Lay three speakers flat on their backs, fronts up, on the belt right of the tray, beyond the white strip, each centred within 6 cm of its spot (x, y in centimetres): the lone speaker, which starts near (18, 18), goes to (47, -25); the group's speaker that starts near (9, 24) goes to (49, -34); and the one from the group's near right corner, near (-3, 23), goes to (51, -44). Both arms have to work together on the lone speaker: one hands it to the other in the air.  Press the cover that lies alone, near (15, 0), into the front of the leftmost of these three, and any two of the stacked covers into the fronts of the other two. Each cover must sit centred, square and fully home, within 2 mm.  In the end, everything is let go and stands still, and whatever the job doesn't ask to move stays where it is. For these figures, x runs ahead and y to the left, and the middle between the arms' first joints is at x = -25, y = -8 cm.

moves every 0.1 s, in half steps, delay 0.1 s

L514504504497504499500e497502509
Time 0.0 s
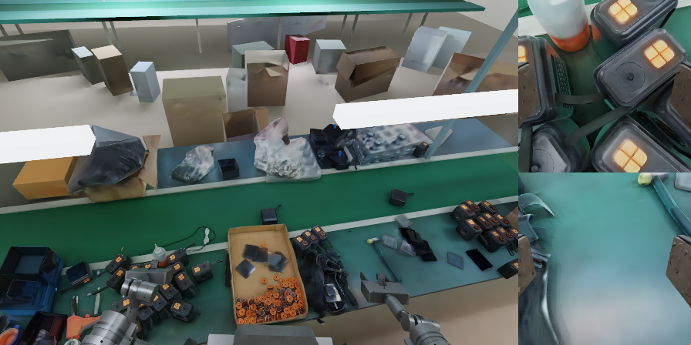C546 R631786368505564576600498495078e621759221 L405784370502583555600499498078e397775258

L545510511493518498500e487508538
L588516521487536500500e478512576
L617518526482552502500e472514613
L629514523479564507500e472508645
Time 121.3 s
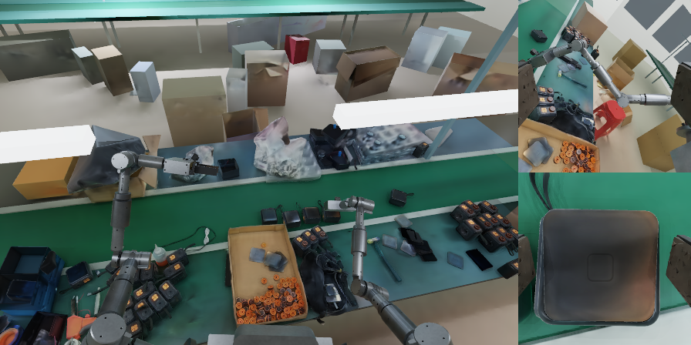C546 R612802469501587549600500499078e603750343 L468678417599515498508436423078e384732357

R501500502490502503468
R499500504478504505468
R500498506486504502486
R501500504
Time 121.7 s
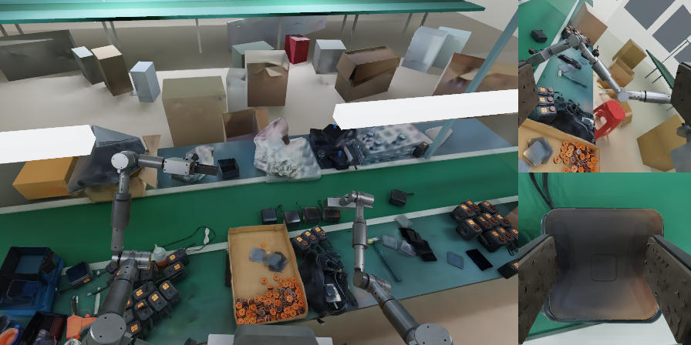C546 R612801470500591542600501497049e604746347 L468678417599515498508436423078e384732357

R502504499
R500506500
R500508500
R500506500e512506498
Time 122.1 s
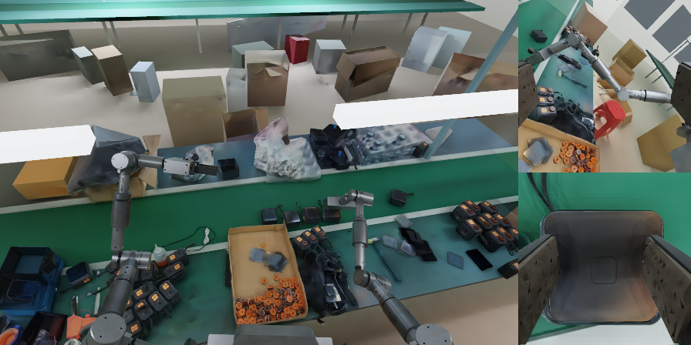C546 R612803470500591542600501497048e605745347 L468678417599515498508436423078e384732357

R502506499e514506498
R502506499
R500506500
R500506500
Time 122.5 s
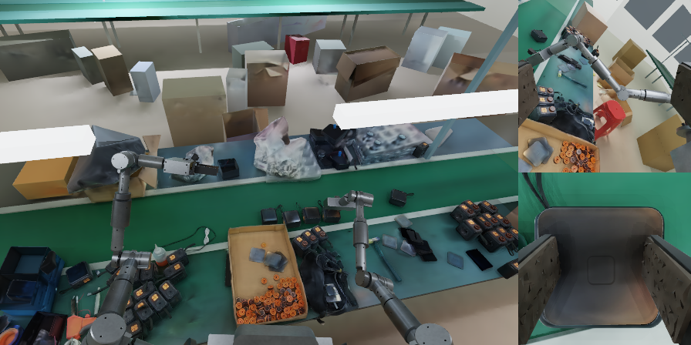C546 R612804470500591541600501496048e606746347 L468678417599515498508436423078e384732357

R501508497
R501508496
R499506496
R499506498
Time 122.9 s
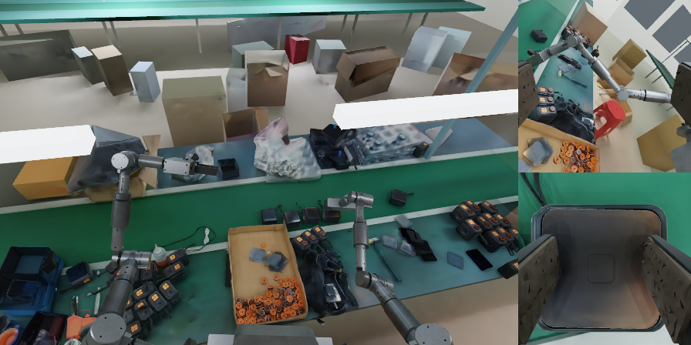C546 R612805469500591542600502496048e606746347 L468678417599515498508436423078e384732357

R501506497
R501506497
R499504498
Re510504497
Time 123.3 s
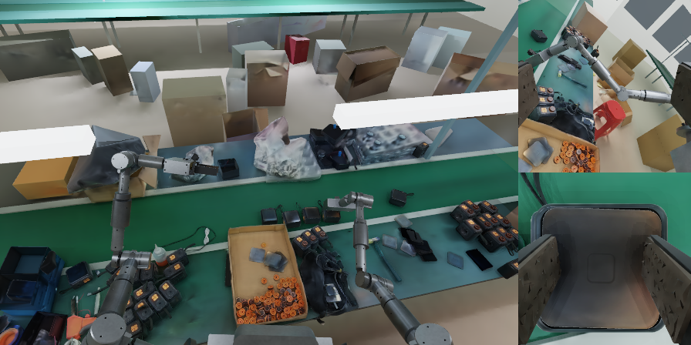C546 R612805469500591542600502496048e606746347 L468678417599515498508436423078e384732357

Re510504497
R504504499
hold
hold
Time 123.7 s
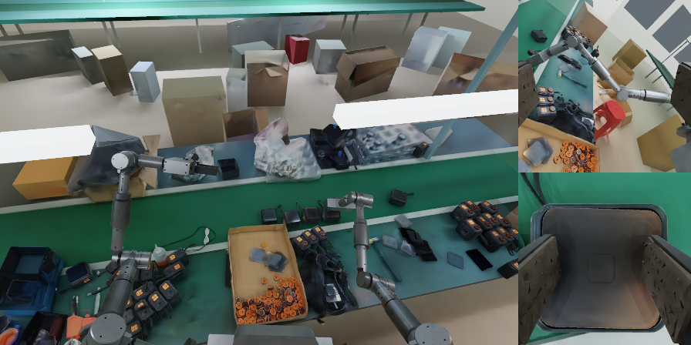C546 R612805469500591542600502496048e607747346 L468678417599515498508436423078e384732357

R499502498500496500500
R499502498500492500500
R499504498
hold
R493492504503498501500
